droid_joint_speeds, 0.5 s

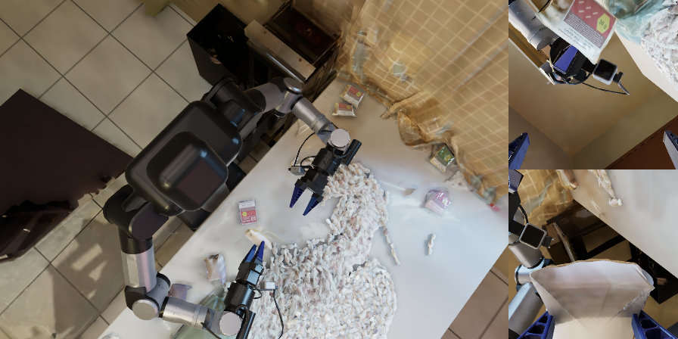R joints -46 -47 36 -77 -130 82 -71, 320 -40 211, -25 91 -33, -23 -39 -89, 54. L joints -9 46 5 -98 126 77 -63, 341 141 260, 13 -98 -17, 56 22 -80, 99. Camera 287 -33 1411, -13 15 -98, 75 67 0

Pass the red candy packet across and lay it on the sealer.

[-0.11, 0.60, -0.22, 0.60, -0.12, 0.11, -0.41, 0.87, 0.02, 0.10, -0.25, 0.04, 0.36, -0.13, -1.09, 0.05]
